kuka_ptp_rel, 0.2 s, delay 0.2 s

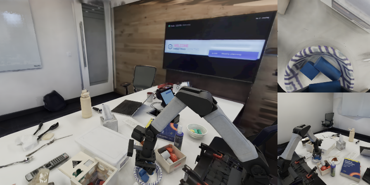R joints 13 138 79 -21 -4 -27, 389 84 52, 15 11 -98, 65 -76 1, 59. Camera 92 542 669, 62 -71 -34, -75 -66 3

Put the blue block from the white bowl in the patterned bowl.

PTP_REL {A1 0.08, A2 -0.19, A3 -0.03, A4 0.10, A5 0.24, A6 0.05}
GRIP(74.0)
